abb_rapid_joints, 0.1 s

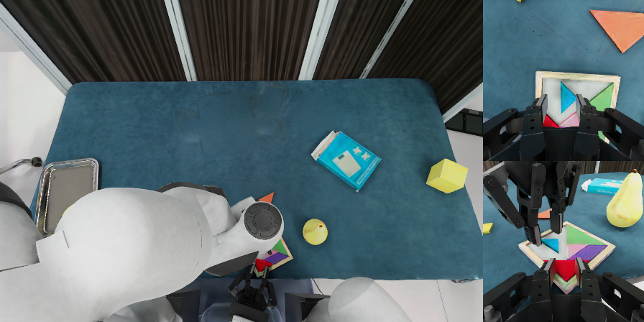R joints 124 25 -20 -160 -57 123 133, 133 -47 25, 87 -25 -42, -27 -96 1, 27. L joints -15 4 -36 -164 13 167 -140, 209 -38 41, 1 0 -100, 52 -85 0, 36. Camera 103 -9 866, 40 2 -91, 3 -100 -1
T_ROB_R: MoveAbsJ [124.4,24.7,-20.0,-160.3,-57.4,123.4,132.8], vmax, fine, tool0;
T_ROB_R: g_MoveTo 26.8;
T_ROB_L: MoveAbsJ [-14.5,4.2,-36.4,-163.5,13.2,166.9,-140.4], vmax, fine, tool0;
T_ROB_L: g_MoveTo 36.2;

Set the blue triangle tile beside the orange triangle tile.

T_ROB_R: MoveAbsJ [122.9,27.7,-19.5,-159.5,-58.6,130.0,134.4], vmax, fine, tool0;
T_ROB_R: g_MoveTo 26.7;
T_ROB_L: MoveAbsJ [-15.6,6.2,-34.5,-162.1,16.3,166.6,-143.0], vmax, fine, tool0;
T_ROB_L: g_MoveTo 36.1;
